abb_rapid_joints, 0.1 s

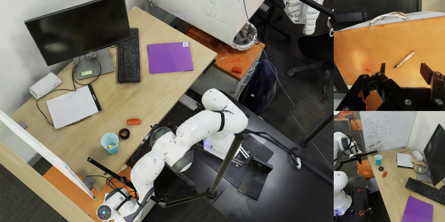R joints 82 71 -6 -73 -6 135 88, 180 640 -131, 14 -19 -97, 10 98 -18, 69. Camera -263 709 1733, 31 -34 -89, -75 -66 0
MoveAbsJ [82.0,71.3,-6.1,-73.5,-6.5,134.9,88.1], vmax, fine, tool0;
g_MoveTo 69.4;

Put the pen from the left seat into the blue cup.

MoveAbsJ [84.6,80.7,-10.2,-63.7,-7.7,136.8,95.1], vmax, fine, tool0;
g_MoveTo 69.6;
